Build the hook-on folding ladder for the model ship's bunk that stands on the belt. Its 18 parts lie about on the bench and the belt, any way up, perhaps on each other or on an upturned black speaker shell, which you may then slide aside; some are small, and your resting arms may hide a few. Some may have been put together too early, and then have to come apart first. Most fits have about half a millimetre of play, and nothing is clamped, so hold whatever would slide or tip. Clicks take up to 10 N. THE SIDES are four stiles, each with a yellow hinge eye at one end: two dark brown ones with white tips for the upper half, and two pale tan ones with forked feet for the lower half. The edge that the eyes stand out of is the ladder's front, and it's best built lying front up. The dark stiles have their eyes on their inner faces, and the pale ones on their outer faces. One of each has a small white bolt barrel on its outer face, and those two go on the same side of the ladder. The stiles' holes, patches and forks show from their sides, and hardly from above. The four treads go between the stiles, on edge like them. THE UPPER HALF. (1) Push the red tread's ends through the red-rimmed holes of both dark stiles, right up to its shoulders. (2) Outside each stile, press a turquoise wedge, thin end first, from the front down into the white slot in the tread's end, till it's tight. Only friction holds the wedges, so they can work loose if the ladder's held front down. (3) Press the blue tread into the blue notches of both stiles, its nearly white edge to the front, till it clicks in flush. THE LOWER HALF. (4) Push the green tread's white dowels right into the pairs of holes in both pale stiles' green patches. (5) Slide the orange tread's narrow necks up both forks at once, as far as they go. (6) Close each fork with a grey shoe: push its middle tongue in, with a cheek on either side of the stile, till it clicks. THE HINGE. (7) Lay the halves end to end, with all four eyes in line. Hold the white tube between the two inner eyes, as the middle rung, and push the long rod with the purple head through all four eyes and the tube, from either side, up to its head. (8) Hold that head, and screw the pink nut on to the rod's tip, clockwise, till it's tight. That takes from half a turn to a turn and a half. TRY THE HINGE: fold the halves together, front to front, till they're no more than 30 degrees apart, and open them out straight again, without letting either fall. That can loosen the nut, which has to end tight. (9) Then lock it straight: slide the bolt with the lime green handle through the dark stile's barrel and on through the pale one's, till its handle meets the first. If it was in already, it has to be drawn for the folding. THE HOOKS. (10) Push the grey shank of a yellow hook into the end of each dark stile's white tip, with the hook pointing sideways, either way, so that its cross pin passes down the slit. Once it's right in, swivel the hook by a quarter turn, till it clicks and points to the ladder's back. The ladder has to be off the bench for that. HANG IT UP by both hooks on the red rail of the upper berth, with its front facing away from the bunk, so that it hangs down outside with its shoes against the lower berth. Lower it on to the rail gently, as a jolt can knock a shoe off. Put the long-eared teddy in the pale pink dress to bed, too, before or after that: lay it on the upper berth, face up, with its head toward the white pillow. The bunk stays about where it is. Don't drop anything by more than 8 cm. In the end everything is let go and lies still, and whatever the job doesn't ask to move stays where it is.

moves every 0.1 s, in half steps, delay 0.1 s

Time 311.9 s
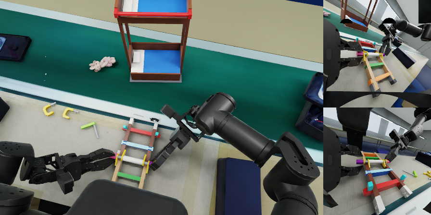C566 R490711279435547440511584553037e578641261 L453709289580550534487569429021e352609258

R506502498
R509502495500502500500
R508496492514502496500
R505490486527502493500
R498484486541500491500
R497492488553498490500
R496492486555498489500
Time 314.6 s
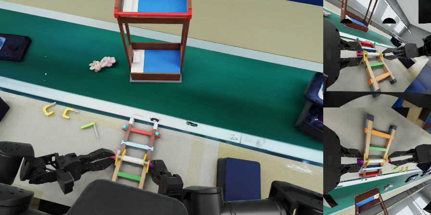C566 R491711282463573557520446582020e592649237 L453709290580550534487569429021e352609257

R502494516463500508490
R505496517444502515490
R505498517432502518490
R505500517428504517490e504458538
R504504514428504517490
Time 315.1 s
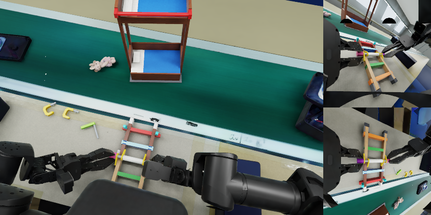C566 R491712282452587512522498598020e593642242 L453709290580550534487569429021e352609257

R503504510430504517490
R502506506429504515490
R499500498439504512490
R495496491451504511490
R496496493474502505490
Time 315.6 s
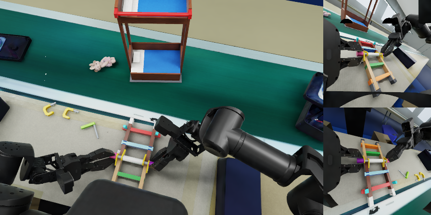C566 R491712280440572465519555582022e589639252 L453709289580550534487569429022e352609257

R498498499492502500490
R498496499
R498498499
R498498499
R498496499
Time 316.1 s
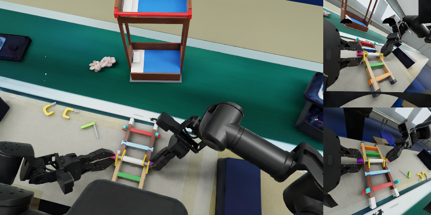C566 R491712280440571463519557580021e587639254 L453709289580550534487569429022e352609258

R498498499
hold
hold
hold
R498498501501500502514 L498500501500500500514
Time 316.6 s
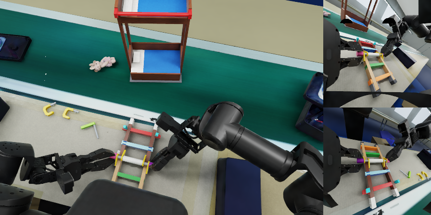C566 R491712280440571463519558579021e587639254 L453709289580550534487569429022e352609257

R498498501501498502512 L500500500500500500512
R500500500500500500509 L500500500500500500510
R503502503
R513486509 L484492494
R522474513 L470484487
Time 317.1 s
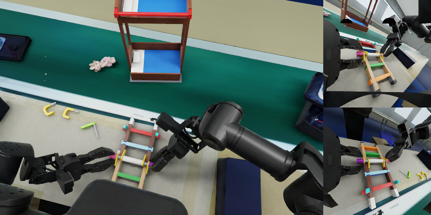C566 R491711280440571463519558579032e588638253 L453709289580549534488569429032e352608257

R526448536510502506500 L468472465489504497500
R525426553520504511500 L473460445475506492500
R494432580542510524500 L513476426451512486500
R463446595559516536500 L554494409433518481500
R453482589564518539500 L575494408427520476500
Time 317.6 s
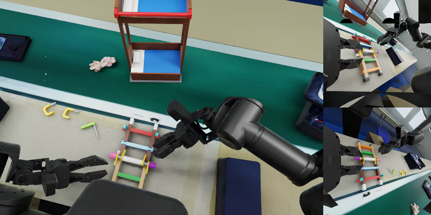C566 R490695297426566487516536592032e594637247 L454702273587548510487543411033e352606257

R453508589565518541500 L572496406426522478500
R460546567550514534500e477582446 L559508424442518482500
R471578547535512524500e457588464 L547520442455512485500
R483556521516506512500 L521518470476506494500
R496524501 L505508488494502500500
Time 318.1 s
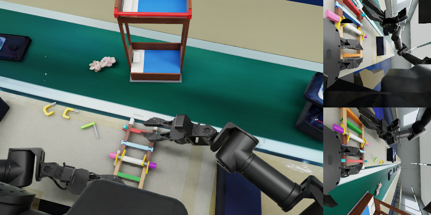C566 R481702314412544519522501598032e592649235 L467703257592532479477501403033e354626260

L498504499
hold
hold
R498506501 L500506500
R496510501 L502510499
R492524500 L506522498
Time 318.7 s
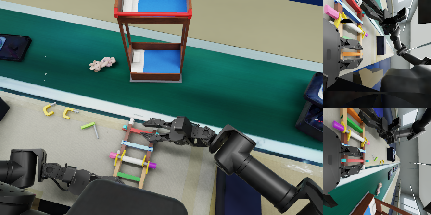C566 R480704314412543520522500597032e590652235 L467704256592532478477500403033e355629260

R490534501499502498500 L507532496
R489540499 L509538495
R489540499 L509536495500502500500
R492530500501502498500 L506526498
R494520500 L504516499
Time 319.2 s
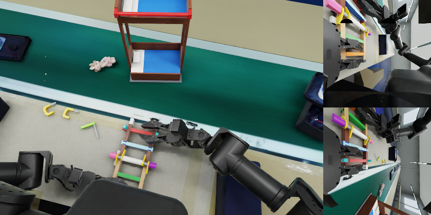C566 R478712315413544522524499597032e587655235 L469712255592532477476500403033e357635260

R498510499500500500468 L501508498500500500467
R499506498500500500468 L501502498500500500467
R499504498500500500478 L499500498500500500476
R499502498500500500487 L500500500500500500487
R499502498500500500487 L502500499500500500487
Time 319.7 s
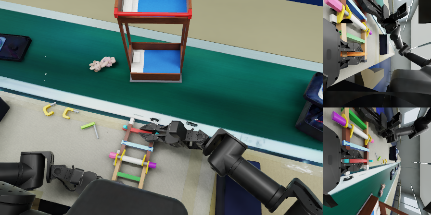C566 R478713315413544522524499597014e587656235 L470713255592533477475500403014e357636260

R499502498500500500487 L502500499500500500487
hold
L500500500
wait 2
R500496500503500497490 L500494500494500502490
R500490500507500496490 L500486500490500503490
R502476501514500496490 L500470500482500503490
R503464505520500497490 L503460503476500504490
R502452508530500494490 L504450507467502507490
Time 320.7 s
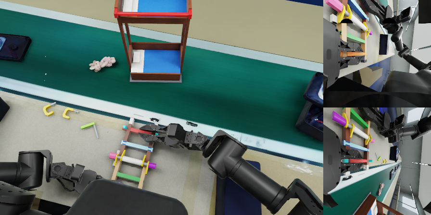C566 R478711315414545525524492597014e588655234 L469710255591533474476489404014e357633260

R502446506537500492490 L503440512459502509490
R501442502539500492490 L507438519459500509490
R500446500537500492490 L508440521461500508490
R499446498537500492490 L508444523459502509490
R501448498537500492490 L509444527459502509490
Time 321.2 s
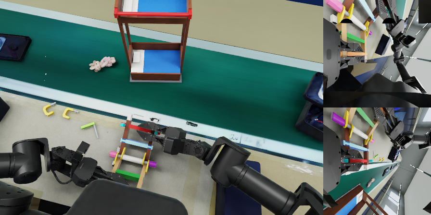C566 R477699315418541540521457588014e593651230 L470696259588528461480447418014e355625262

R500450494537500492490e512496476 L510446530459502509490
R499452490539500492490e510498477 L509450535459502509490
R499454488537502492490 L511452541461502508490
R498458486537502492490 L513454542461502508490
R497460482537500492490 L512460546459500509490
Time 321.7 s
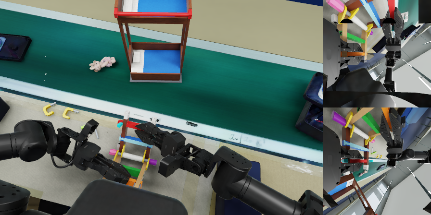C566 R477688311421531553517428567014e596650225 L472684268585518451487417446014e357626266

R497462480537500490490 L513462550459500509490
R497464480537500490490 L514468554459500509490
R496466478537500492490 L513470557459500509490e532550529
R497474480530502494490 L511478549465500507490e531546523
R497480482524502496490 L511484543472498505490
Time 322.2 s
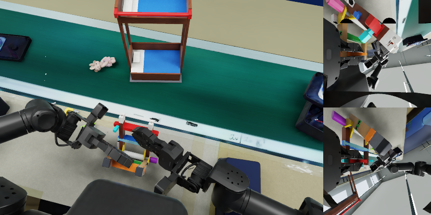C566 R475681306423520560510410543014e598649222 L475678278584507446494403478014e362633272

R499484488518500497490 L508490529480498503490
R498486494512500497490 L504490524488498501490
R500490500506500498490 L504494514494500500490
R501494502 L502496506
R503494503 L501496502
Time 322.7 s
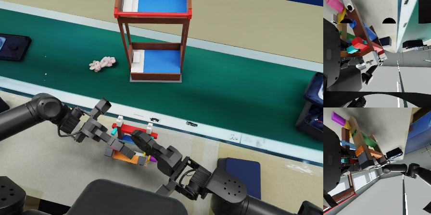C566 R475678304423516562508406533014e598649220 L476676283584502445497400492014e366638276

R503494503 L501494502
R502494501 L501494504
R501494502 L501494504
R501496502 L501496502
R501496502
hold
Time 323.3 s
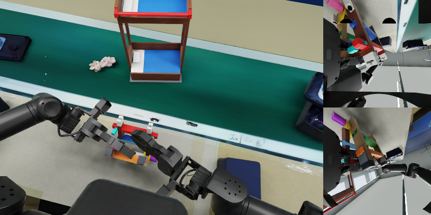C566 R475678304423515562508406533014e598649220 L476676283584502445497400492014e366638276

hold
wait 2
R501502504496500501490 L501500496504500499490
R502504506492500502490 L497502490510500497490
R503510512485500504490 L494506479517500495490
R504516515481500505490 L492510471524500496490
